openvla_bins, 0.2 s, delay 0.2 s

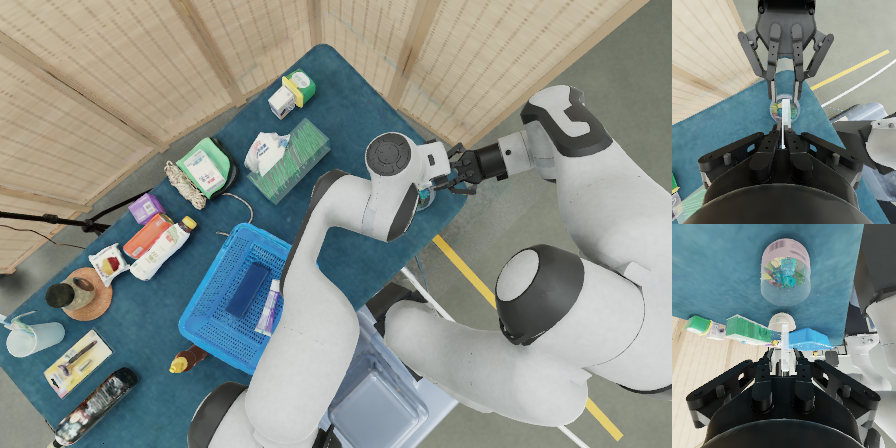R 254 -114 836, -85 26 47, 24 97 -10, 29. L 187 -102 814, 33 1 95, 25 96 -10, 3. Camera 1016, 0 -10 -99

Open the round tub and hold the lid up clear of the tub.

128 128 128 128 128 128 89 128 128 128 128 128 128 0
